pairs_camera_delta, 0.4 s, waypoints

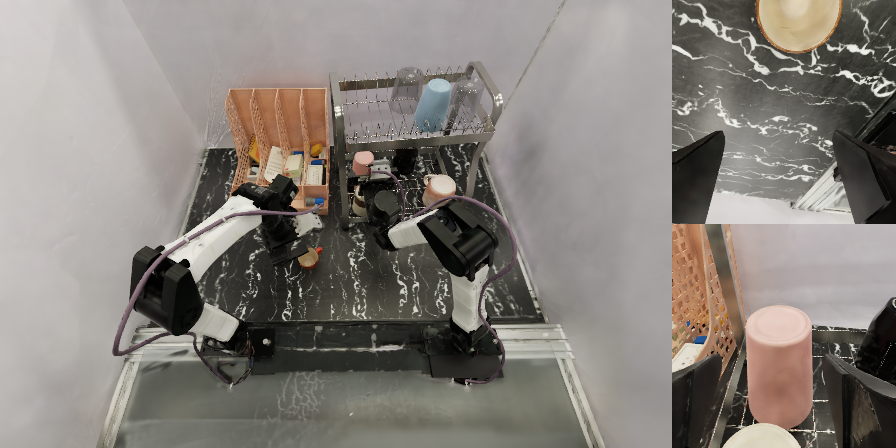R 93 -169 881, -12 -93 35, 99 -11 5, 83. L -160 73 811, 17 46 87, 35 80 -49, 88. Camera 849, -3 -51 -86

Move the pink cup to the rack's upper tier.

R: position x=+6 y=-39 z=+26 rotation rx=-0.4 ry=+0.9 rz=+1.0 grip=-1 | L: position x=+0 y=+0 z=+0 rotation rx=+0.0 ry=-0.1 rz=+0.0 grip=-1
